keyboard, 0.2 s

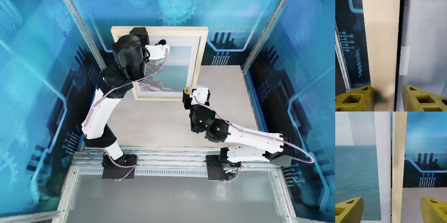R 109 547 414, 2 0 100, 100 0 -2, 56. L -100 344 507, 2 0 100, 0 100 0, 27. Camera 955, -2 87 49, 100 2 0

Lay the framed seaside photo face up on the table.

R> x1 L> d1 x27
